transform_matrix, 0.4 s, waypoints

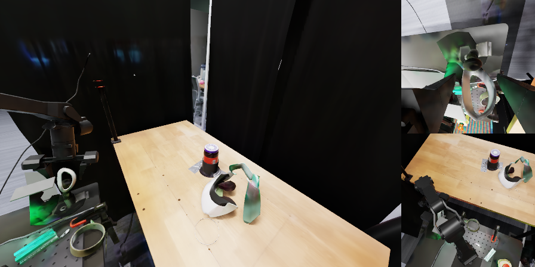R 132 247 103, -22 -19 -96, 98 -6 -21, 71. Camera 332 -320 501, 48 74 -47, 85 -53 3
matrix: 0.018 0.976 -0.217 0.132 0.981 -0.059 -0.185 0.247 -0.194 -0.209 -0.958 0.103; gripper: 0.071

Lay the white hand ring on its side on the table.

matrix: 0.019 0.976 -0.217 0.131 0.981 -0.060 -0.187 0.246 -0.195 -0.209 -0.958 0.098
